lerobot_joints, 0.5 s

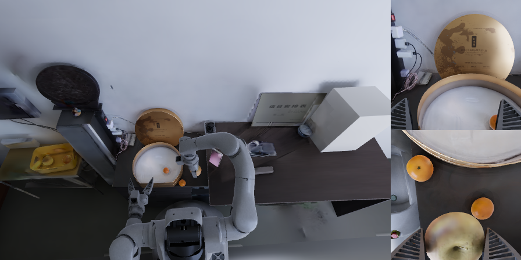R joints 64 -9 -129 -100 94 -60 13, 425 -67 107, 2 -13 -99, 100 -9 3, 81. L joints 128 -4 -8 -163 -5 16 -6, 340 261 220, 93 0 -36, 0 -100 -2, 119. Camera -110 -36 1457, 53 -3 -84, -6 -100 0
{"right_j1.pos": 64.1, "right_j2.pos": -8.7, "right_j3.pos": -129.2, "right_j4.pos": -99.5, "right_j5.pos": 93.7, "right_j6.pos": -59.8, "right_j7.pos": 13.5, "right_grip.pos": 68, "left_j1.pos": 127.7, "left_j2.pos": -3.6, "left_j3.pos": -8.5, "left_j4.pos": -163.3, "left_j5.pos": -4.6, "left_j6.pos": 16.2, "left_j7.pos": -6.1, "left_grip.pos": 99}

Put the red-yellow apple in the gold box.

{"right_j1.pos": 65.5, "right_j2.pos": -0.4, "right_j3.pos": -127.6, "right_j4.pos": -91.3, "right_j5.pos": 84.2, "right_j6.pos": -57.9, "right_j7.pos": 25.5, "right_grip.pos": 59, "left_j1.pos": 127.7, "left_j2.pos": -3.6, "left_j3.pos": -8.5, "left_j4.pos": -163.3, "left_j5.pos": -4.6, "left_j6.pos": 16.2, "left_j7.pos": -6.1, "left_grip.pos": 99}
